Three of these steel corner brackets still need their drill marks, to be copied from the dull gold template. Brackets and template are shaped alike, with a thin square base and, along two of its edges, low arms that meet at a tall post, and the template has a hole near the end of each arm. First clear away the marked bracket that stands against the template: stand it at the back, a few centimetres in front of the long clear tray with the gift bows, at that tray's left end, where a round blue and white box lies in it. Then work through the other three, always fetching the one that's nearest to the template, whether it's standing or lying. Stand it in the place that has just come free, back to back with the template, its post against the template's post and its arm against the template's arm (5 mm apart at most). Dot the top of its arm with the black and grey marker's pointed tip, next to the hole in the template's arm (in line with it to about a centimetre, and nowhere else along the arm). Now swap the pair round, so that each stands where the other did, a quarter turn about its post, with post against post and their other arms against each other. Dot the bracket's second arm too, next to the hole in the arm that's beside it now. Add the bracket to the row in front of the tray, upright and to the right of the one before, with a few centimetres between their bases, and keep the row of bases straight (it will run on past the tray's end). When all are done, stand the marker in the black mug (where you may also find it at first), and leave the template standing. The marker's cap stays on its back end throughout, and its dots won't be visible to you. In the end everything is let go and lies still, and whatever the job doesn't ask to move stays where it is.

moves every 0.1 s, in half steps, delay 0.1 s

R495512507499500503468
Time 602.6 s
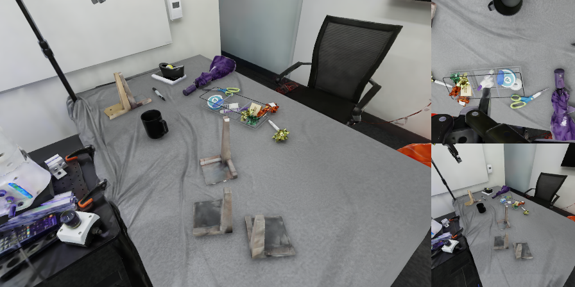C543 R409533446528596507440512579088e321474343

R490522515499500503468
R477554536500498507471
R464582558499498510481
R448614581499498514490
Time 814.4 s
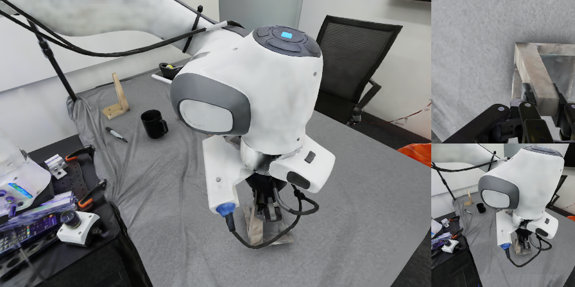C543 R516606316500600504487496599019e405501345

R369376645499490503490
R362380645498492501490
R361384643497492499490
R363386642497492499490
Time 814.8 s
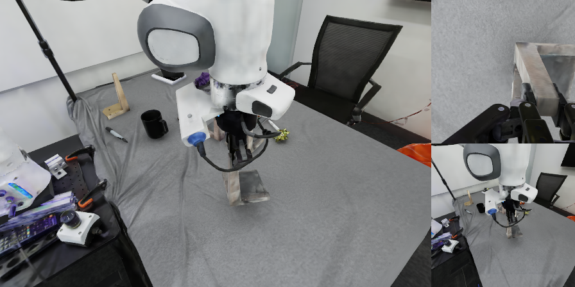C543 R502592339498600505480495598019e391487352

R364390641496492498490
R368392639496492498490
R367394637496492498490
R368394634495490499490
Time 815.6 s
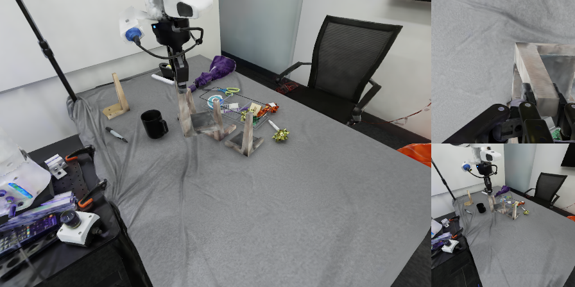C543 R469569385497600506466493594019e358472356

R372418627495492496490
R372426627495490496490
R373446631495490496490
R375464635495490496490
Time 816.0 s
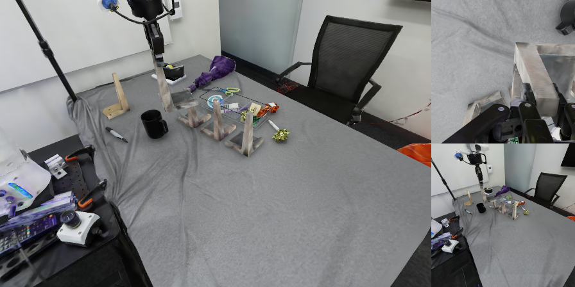C543 R452561406497600504459495591019e347471356

R377488638498492497490
R379504639499492498490
R386522638501492497490
R395534637501492495490
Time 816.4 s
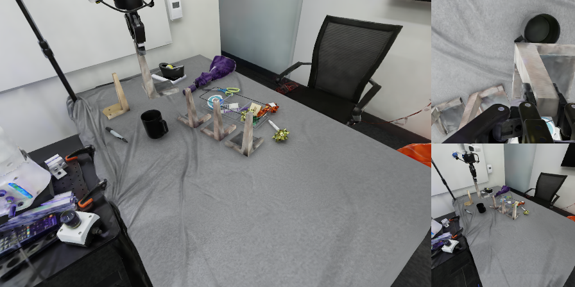C543 R433563428496600502451496587019e342470357

R402546638501492495490
R407556639501492495490
R413568641501492497490
R416574643501492497490
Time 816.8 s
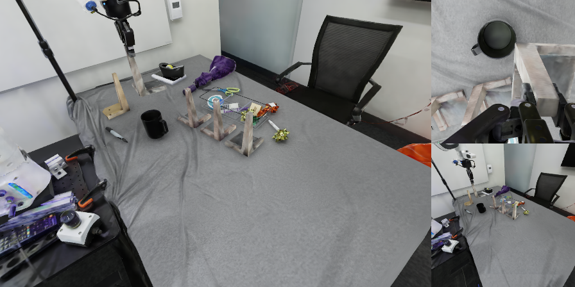C543 R417574448497600502445496583019e343471361

R418580642501492497490
R424582644501492497490
R427580646500492496490
R429578652501492497490
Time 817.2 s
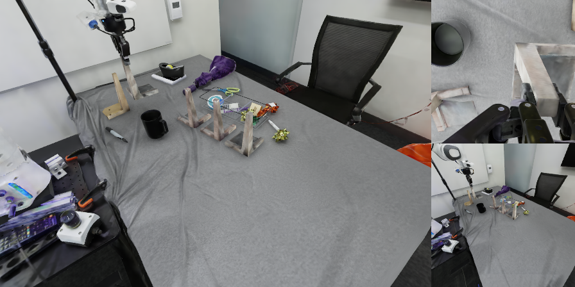C543 R402589467496600502439496579019e352473371

R431574648502492496490
R434574645502492496490
R440570620502494496490
R446564598
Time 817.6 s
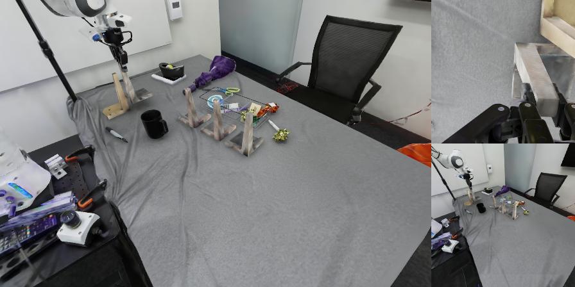C543 R389604484496600502434496575019e361479383

R460546562
R475528533
R487510514
R494496506503502494490
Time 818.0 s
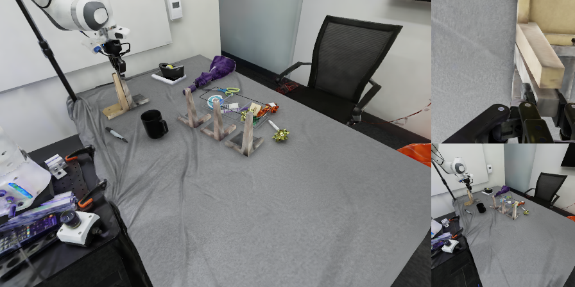C543 R382614490495600501433495574019e366483390

R496490500503502494490
R494492497501502495490
R495492496501502495490
R495490496501502495490
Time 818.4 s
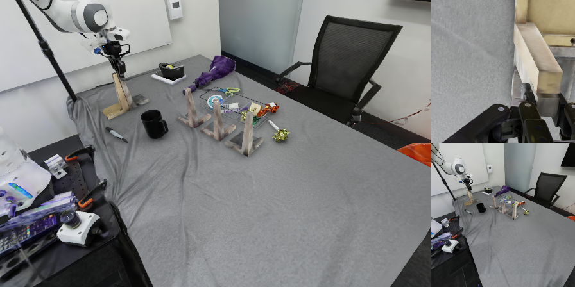C543 R381614490495600502433495574019e366484391

R495490496501502495490
R496490498501504495490
R496490498501504495490
R496490498501504495490
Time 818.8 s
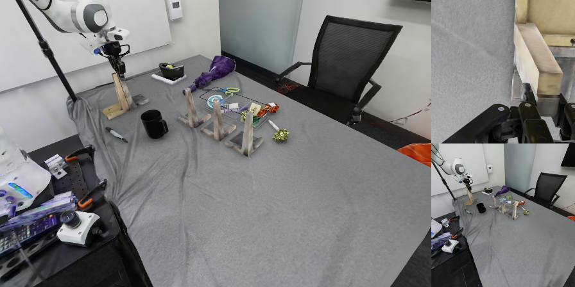C543 R381614490495600502433495574019e366483391

R498490497
R501488497
R501488497
R504488500
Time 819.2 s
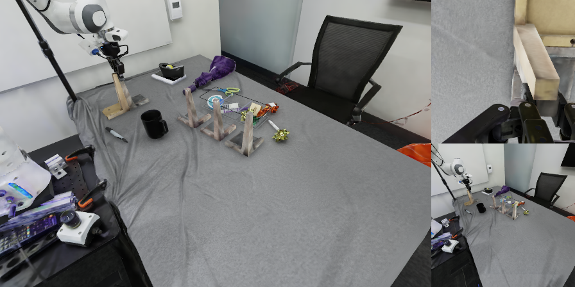C543 R380614489497600502434496575019e365483390

R504488502
R504490502
R504492502
R503496501
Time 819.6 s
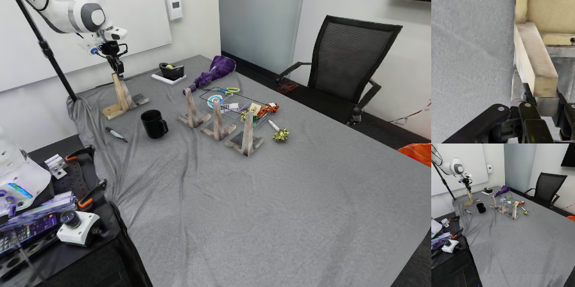C543 R381613489498600503434496575019e365483390

hold
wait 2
R501506497497498502490
R501508497
R499508498
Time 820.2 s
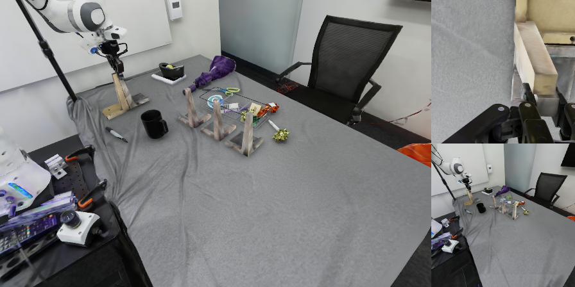C543 R381613489498600503434496575019e365482389

R500508500
R498508501
R499506503
R499506503
R499506503
R499506503
R499506503
R500504504
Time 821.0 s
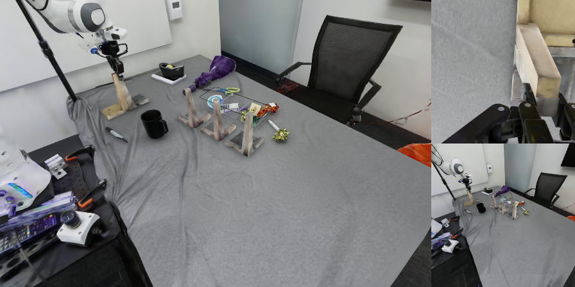C543 R381613488498600502434497575019e365483390

R501502506
R501498506
R501498506
R500498504
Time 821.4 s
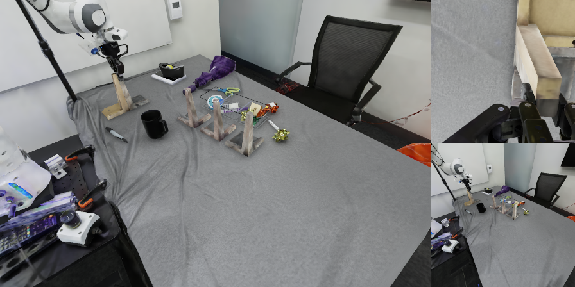C543 R381614489497600501434497575019e365483390

hold
hold
hold
hold
R500500500500500500540
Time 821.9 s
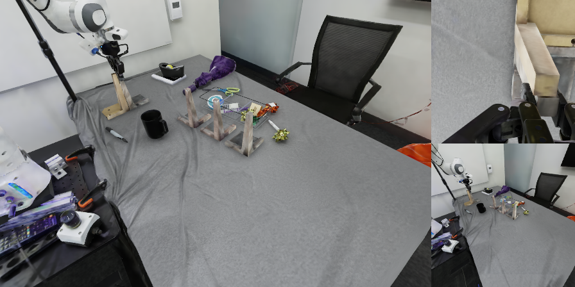C543 R381614489497600502434497575019e366483390

R500500500500500500540
R500500500500500500540
R499504494498500501534
R497508488497500502524
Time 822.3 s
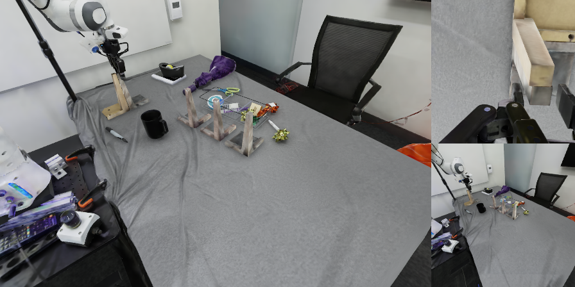C543 R381612491497600503434496575047e366483390

R497510488497500502515
R497508490498500501506
R496508493
R497508495
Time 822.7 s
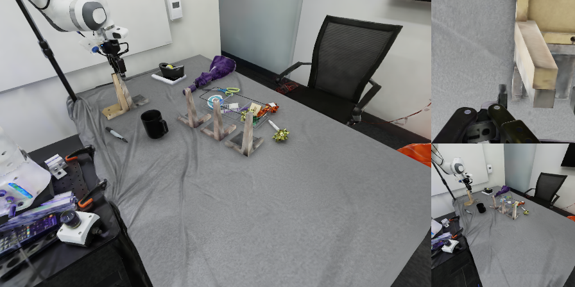C543 R381613490497600501433497575062e366483390

R497506495
R499504498
hold
hold
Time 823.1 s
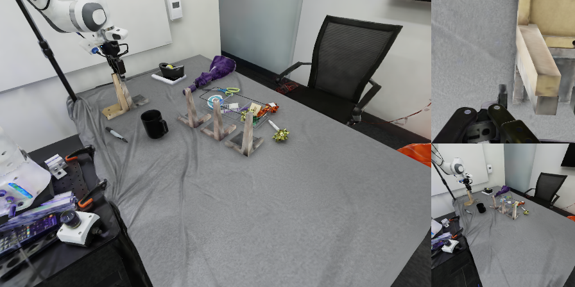C543 R381614489497600501433497575062e366483390

hold
R499486503
R498472501502498499500
R487454485497486495500
R475436466491474492500
R454446432482452485500
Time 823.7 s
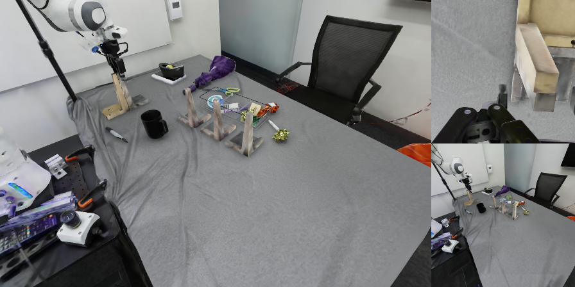C543 R380611488498600500429498571062e364482389

R439462403476434479500
R444498382471420473500
R453524370467414471500
R483554371462412474500
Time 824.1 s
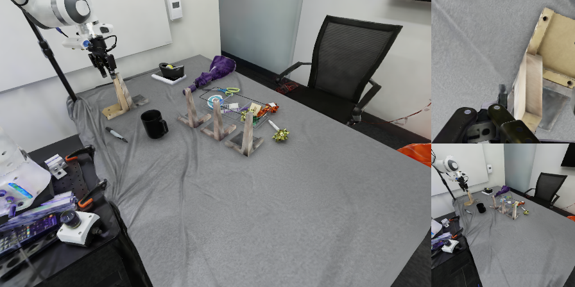C543 R370610476508599489409512541062e358478385

R509572377459414477500
R534582388457414481500
R545590398454416485500
R542592409448416491500
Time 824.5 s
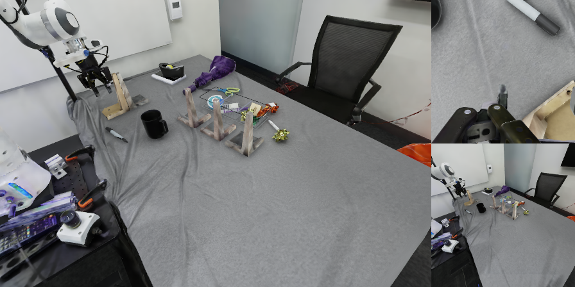C543 R372621457526594476403525494062e357479386

R535590417443418494500
R526582425438418497500
R521578432433418497500
R517576442436424498500
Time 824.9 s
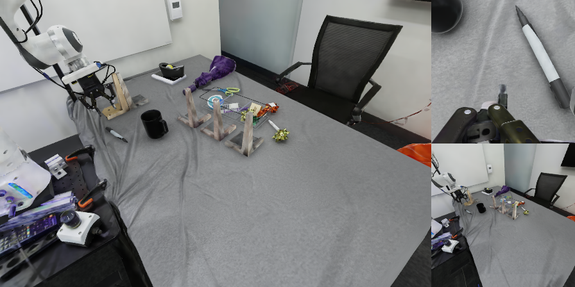C543 R375635442540584463416517449062e362485395

R517578453441428497500
R515572478459448496500
R516568495475466496500
R516552512488482495500
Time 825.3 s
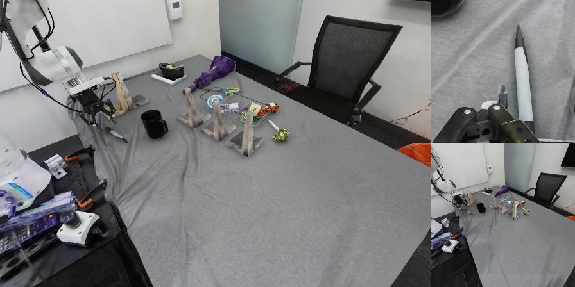C543 R375646433551574456435500424062e366493404

R518538519494490494500
R517524522497494495500
R516518523499496494500
R513510523500496493500
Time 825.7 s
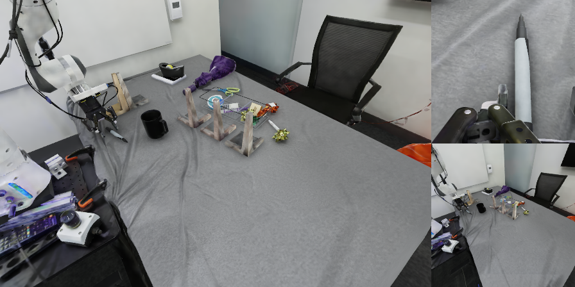C543 R376651433551573455437497423062e367498408

R513504523500496493500
R514500520502496492500
R514498520502496492500
R514498520502496492500
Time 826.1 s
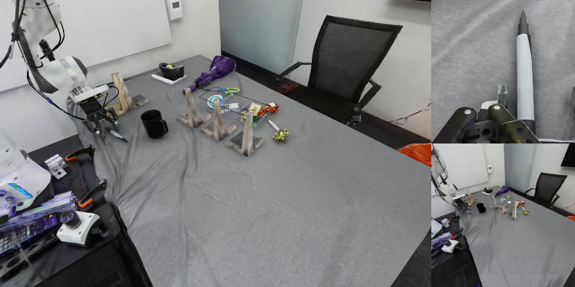C543 R376652433551573455437497423062e368499409

R514498520502496492500
R512500516500498493500
R506500510
R502502503
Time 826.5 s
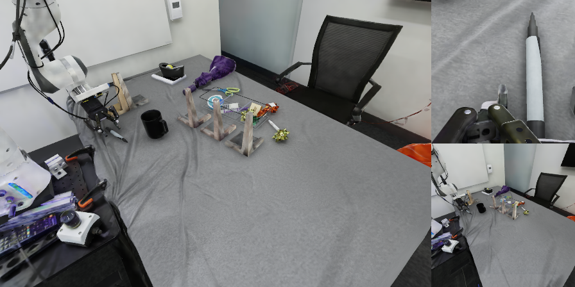C543 R377651436554572456438499421062e367499410

hold
hold
hold
hold
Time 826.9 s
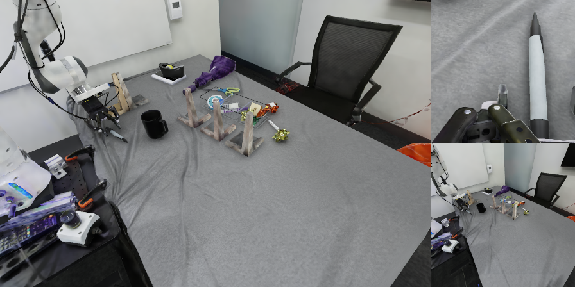C543 R377652436555571456438499422062e367500411

hold
hold
R500500500501500502460
R500500500501500502460
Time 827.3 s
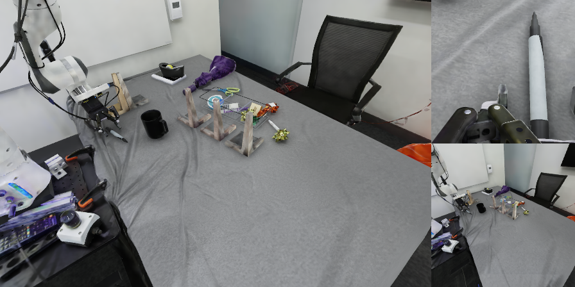C543 R377652436555571456438500422059e367500411

R500500500501500502460
R500500500501500502460
R500500500501500502461
R500500500501500502470
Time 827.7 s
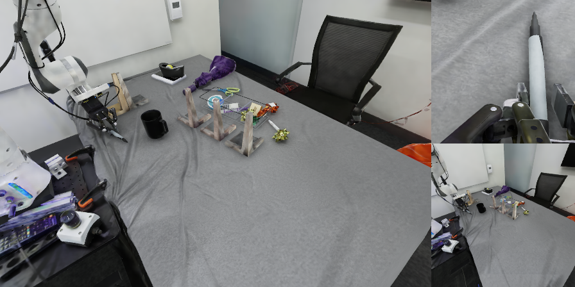C543 R377652436555571456438500422019e367500411

R500500500501500502481
R500500500501500502486
R499500498501500502486
R497500499501500502486
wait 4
R497484502503500501490
R495470507506502499490
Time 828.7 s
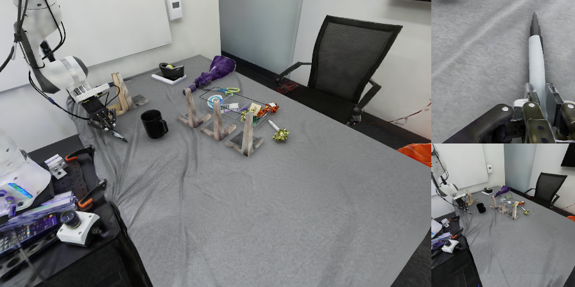C543 R378651436554572457438500422014e367499410

R489448529523518491490
R485426550537532483490
R478422573555550475490
R472422588567562473490
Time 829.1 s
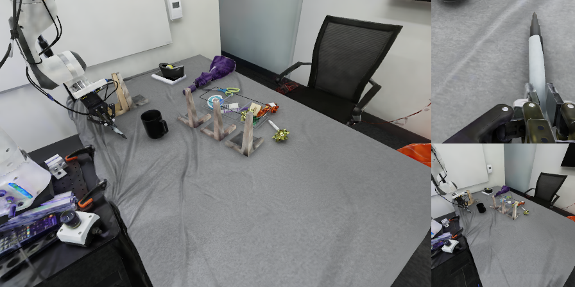C543 R376645443553576463430515431014e365495407

R464430597574570471490
R456438604576574472490
R446440605576576475490
R438442608575576477490
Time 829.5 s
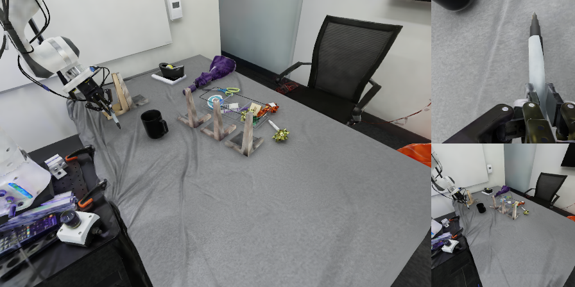C543 R371637459553582476416546470014e359490403

R434442605575578482490
R431440605574580485490
R438440605576580488490
R447442604576582491490
